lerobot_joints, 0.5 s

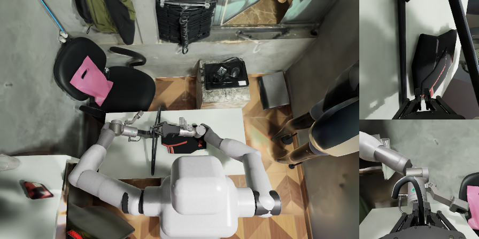R joints 43 8 -86 -54 62 -37 41, 367 214 168, 1 97 24, 100 0 -3, 11. L joints -42 62 70 -75 -106 61 -28, 359 210 40, 0 -82 -57, 5 -57 82, 7. Camera 15 54 1277, 34 2 -94, 1 -100 -2
{"right_j1.pos": 43.2, "right_j2.pos": 8.1, "right_j3.pos": -85.7, "right_j4.pos": -53.8, "right_j5.pos": 62.2, "right_j6.pos": -37.5, "right_j7.pos": 40.7, "right_grip.pos": 16, "left_j1.pos": -41.8, "left_j2.pos": 61.9, "left_j3.pos": 70.2, "left_j4.pos": -75.1, "left_j5.pos": -105.9, "left_j6.pos": 60.9, "left_j7.pos": -27.9, "left_grip.pos": 9}

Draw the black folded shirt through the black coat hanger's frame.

{"right_j1.pos": 43.1, "right_j2.pos": 8.0, "right_j3.pos": -85.6, "right_j4.pos": -53.8, "right_j5.pos": 62.3, "right_j6.pos": -37.4, "right_j7.pos": 40.7, "right_grip.pos": 0, "left_j1.pos": -42.3, "left_j2.pos": 61.7, "left_j3.pos": 70.7, "left_j4.pos": -76.5, "left_j5.pos": -108.6, "left_j6.pos": 60.2, "left_j7.pos": -24.6, "left_grip.pos": 7}
